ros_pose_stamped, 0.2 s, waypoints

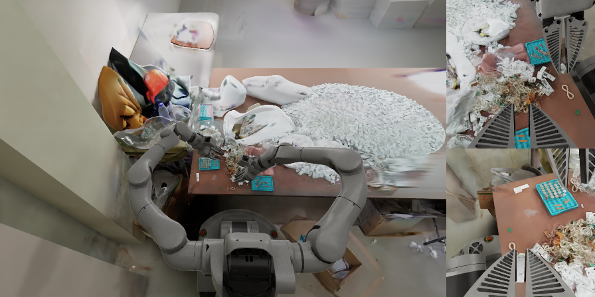R 482 20 102, 8 52 -85, 96 -26 -7, 15. L 598 110 155, 4 -60 -80, -96 19 -19, 24. Camera -131 50 1296, 57 3 -82, 2 -100 -3
right_pose: {position: {x: 0.4818, y: 0.0197, z: 0.1023}, orientation: {x: -0.768, y: -0.579, z: -0.195, w: 0.191}}
right_gripper: {position: 0.0148}
left_pose: {position: {x: 0.5978, y: 0.1104, z: 0.1550}, orientation: {x: 0.579, y: -0.752, z: 0.262, w: 0.175}}
left_gripper: {position: 0.0239}

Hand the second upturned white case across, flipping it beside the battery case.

right_pose: {position: {x: 0.4820, y: 0.0108, z: 0.1220}, orientation: {x: -0.735, y: -0.576, z: -0.255, w: 0.250}}
right_gripper: {position: 0.0138}
left_pose: {position: {x: 0.5728, y: 0.0947, z: 0.1594}, orientation: {x: 0.578, y: -0.720, z: 0.300, w: 0.239}}
left_gripper: {position: 0.0243}
